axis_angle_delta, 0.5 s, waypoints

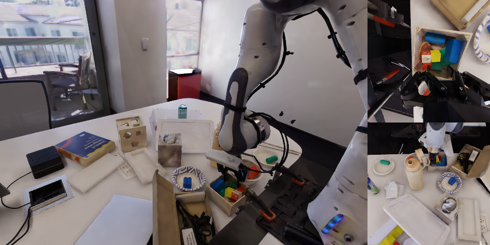R 335 -26 52, -17 -1 -99, 98 11 -17, 59. Camera 36 535 641, 66 -59 -46, -66 -75 4

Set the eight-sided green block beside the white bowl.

position: -0.2 -0.1 -0.7; rotation: -0.28 -0.90 -0.32 1.1; gripper: 5.8
